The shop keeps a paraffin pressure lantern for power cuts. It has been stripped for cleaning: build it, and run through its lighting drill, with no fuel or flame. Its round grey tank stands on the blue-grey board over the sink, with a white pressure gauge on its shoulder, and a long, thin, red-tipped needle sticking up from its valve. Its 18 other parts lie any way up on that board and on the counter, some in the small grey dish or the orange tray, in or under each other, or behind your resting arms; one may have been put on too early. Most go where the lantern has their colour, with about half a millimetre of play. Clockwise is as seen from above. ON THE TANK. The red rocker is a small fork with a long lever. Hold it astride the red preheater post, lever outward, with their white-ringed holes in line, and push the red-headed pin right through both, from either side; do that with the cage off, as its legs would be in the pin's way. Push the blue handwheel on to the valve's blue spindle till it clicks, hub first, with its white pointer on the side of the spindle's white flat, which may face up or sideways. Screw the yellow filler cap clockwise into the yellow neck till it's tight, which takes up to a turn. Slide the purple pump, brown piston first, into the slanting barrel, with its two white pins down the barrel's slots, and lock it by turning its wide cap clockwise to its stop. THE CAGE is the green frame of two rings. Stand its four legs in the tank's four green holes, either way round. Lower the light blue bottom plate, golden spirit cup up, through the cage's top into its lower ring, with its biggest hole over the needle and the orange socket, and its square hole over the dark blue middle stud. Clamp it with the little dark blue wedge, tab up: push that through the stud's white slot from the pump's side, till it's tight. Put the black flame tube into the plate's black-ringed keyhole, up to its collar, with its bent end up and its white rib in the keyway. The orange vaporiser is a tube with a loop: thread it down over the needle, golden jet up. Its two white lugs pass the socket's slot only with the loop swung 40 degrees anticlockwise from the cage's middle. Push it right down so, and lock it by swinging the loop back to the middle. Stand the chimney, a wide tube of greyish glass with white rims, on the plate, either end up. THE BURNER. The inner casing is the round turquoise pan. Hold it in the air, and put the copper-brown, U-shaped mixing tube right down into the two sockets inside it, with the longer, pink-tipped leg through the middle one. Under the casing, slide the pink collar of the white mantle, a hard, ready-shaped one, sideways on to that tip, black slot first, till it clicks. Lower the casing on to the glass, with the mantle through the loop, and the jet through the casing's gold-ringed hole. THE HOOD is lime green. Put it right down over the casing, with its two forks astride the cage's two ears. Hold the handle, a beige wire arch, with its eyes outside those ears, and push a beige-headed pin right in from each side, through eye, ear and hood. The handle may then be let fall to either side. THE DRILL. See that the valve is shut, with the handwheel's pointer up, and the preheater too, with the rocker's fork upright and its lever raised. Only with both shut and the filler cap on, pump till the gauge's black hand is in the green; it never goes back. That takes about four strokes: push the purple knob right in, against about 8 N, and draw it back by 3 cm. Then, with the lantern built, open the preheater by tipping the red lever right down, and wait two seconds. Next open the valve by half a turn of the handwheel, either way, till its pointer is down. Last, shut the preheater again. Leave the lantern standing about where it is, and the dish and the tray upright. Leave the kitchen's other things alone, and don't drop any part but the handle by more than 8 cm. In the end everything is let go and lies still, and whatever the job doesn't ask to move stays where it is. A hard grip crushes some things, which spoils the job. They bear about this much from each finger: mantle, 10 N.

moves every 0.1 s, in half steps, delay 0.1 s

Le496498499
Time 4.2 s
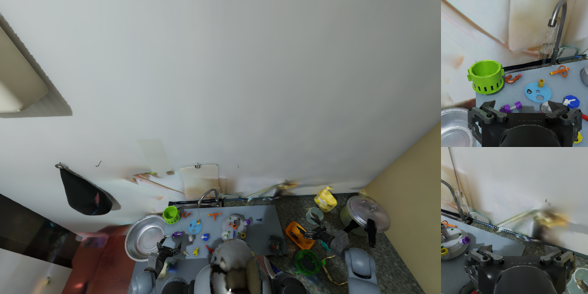C546 R608757340466557575591498542103e610730198 L419796332522557579597499474104e436762188

L498502501501504502500e485496498
L499504502500510506500e466490500
L498508501498514509500e449484499
L498510501497520511500e435478501
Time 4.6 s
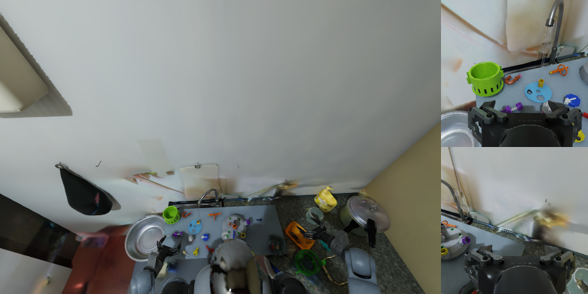C546 R608757340466557575591498542103e610730198 L419796332523557579595503470104e431761188

L498512501496524514500e422470505
L497512503497526518500e411462508
L499514502497530518500e402454515
L501516504497536518500e395448525
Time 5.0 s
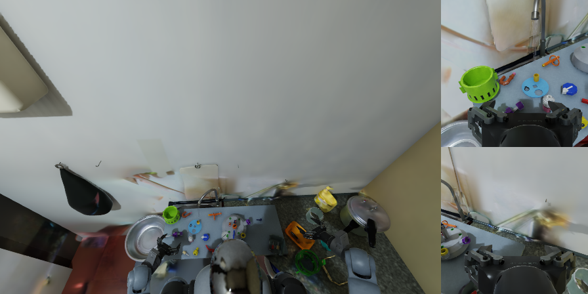C546 R608757340466557575591498542103e610730198 L419797334532561572585514450104e411753191

L503518503496540520500e390442537
L504518505496540520500e387434549
L508518506495544518500e389428561
L512520505495546518500e391422577
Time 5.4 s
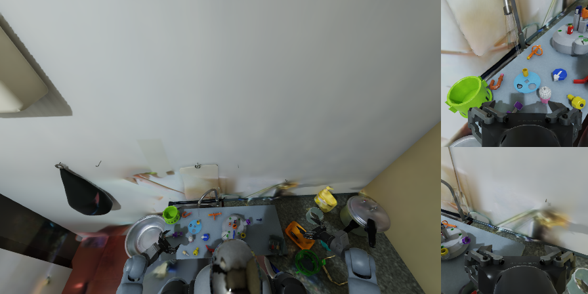C546 R608757340466557575591498542103e610730198 L421799336542567561567523429104e391743199

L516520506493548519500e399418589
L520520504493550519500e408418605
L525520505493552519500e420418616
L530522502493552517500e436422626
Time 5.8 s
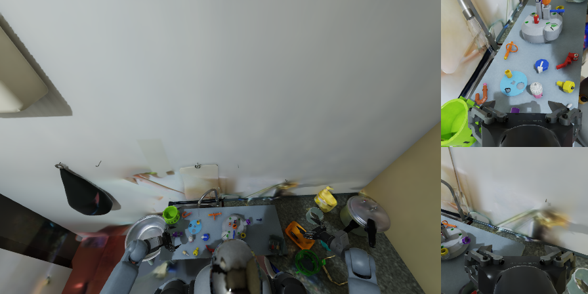C546 R608757340466557575591498542103e610730198 L426802337551575542533528410104e371726219

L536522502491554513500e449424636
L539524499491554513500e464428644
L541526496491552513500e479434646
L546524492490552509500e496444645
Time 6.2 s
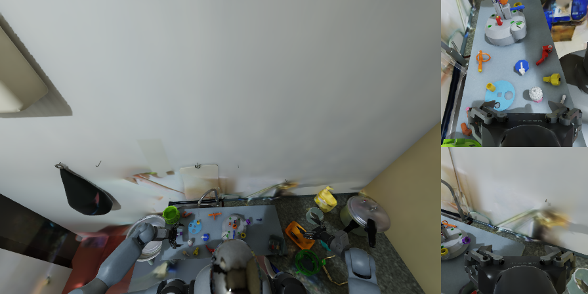C546 R608757340466557575591498542103e610730198 L435806338555582517492525403104e362711247

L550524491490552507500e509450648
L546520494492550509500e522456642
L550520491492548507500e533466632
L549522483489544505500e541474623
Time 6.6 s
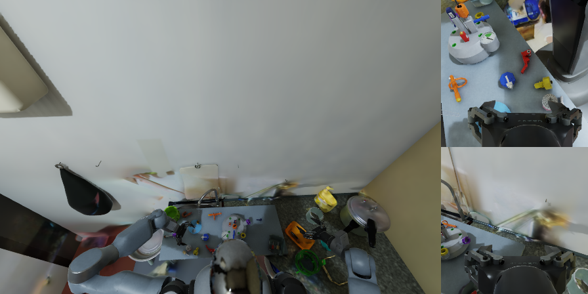C546 R608757340466557575591498542103e610730198 L447810335551585487451517415104e365700280

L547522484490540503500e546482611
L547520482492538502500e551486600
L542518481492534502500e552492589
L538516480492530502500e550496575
